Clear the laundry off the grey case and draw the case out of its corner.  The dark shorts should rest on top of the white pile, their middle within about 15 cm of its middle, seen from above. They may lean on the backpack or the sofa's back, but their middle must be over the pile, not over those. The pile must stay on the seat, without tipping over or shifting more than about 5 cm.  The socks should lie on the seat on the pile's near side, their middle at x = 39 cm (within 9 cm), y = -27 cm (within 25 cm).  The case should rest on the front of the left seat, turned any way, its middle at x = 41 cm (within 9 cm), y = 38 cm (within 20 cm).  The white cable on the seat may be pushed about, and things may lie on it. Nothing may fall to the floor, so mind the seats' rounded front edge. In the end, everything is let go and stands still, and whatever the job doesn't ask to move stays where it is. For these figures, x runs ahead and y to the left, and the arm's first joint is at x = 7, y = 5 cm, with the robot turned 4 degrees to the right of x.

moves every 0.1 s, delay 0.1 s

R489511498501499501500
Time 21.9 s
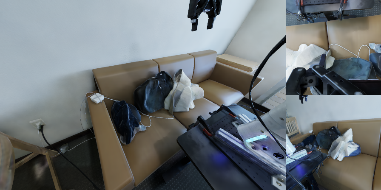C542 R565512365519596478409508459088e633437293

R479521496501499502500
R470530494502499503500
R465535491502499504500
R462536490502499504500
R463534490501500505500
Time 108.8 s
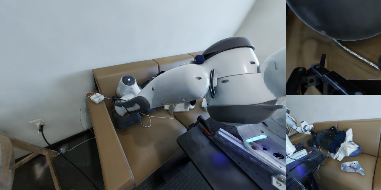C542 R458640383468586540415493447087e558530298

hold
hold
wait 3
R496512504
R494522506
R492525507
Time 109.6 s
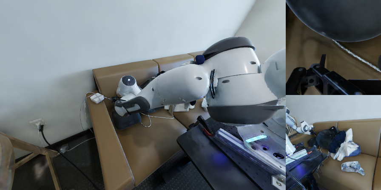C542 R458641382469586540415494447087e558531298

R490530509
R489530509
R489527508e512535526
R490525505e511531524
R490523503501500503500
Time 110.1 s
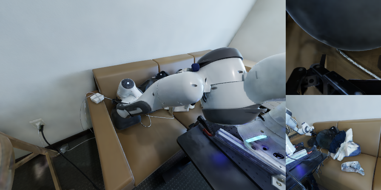C542 R458648384471587540416496447087e560537302

R490519502500500504500
R491518500500500504500
R492518499500501504500
R492519499500501503500
R493517500500501503500e510520519
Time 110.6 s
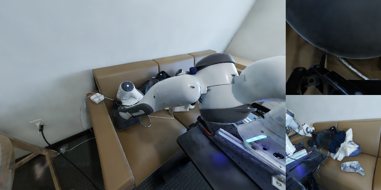C542 R457652385470586540416496447087e562542305

R494516500e509517518
R496515500
R498513499499500503500
R498512498499500503500
R498511498
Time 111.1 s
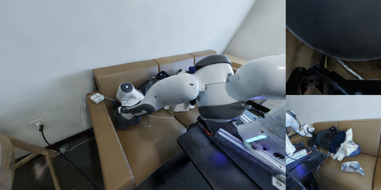C542 R456653385470586541416496447087e563543309

R499511498
R499510498
R500508498
R500507498
R500506498
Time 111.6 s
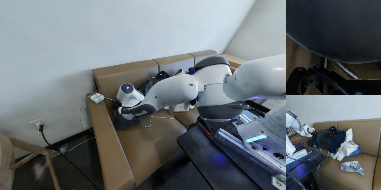C542 R455654385468586541415494447088e563545309

R504508492
R508509486
R513509480
R517509473
R520509469
R522509465497500496500
R522510464496501495500e488471477
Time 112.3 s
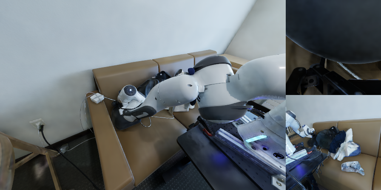C542 R456653385464583543416492446087e562543307

R523512464496501495500e490473479
R523515464495502494500
R524517464495502494500
R524518464495502494500
R525519463495502495500
